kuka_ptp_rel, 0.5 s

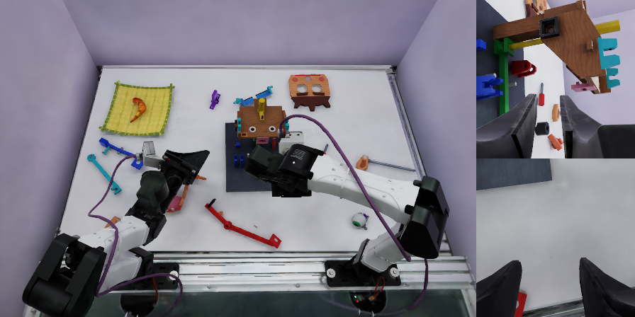R joints 59 89 76 -72 34 59, 198 -106 147, 52 -22 -83, -9 -97 21, 43. L joints -25 62 9 50 -1 -73, 292 136 162, 91 -40 -7, -5 -29 96, 19. Camera -164 54 954, 49 -2 -87, -2 -100 1

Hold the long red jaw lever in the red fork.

R: PTP_REL {A1 -4.91, A2 5.57, A3 6.40, A4 0.70, A5 -30.05, A6 -30.90}
R: GRIP(26.1)
L: GRIP(18.6)
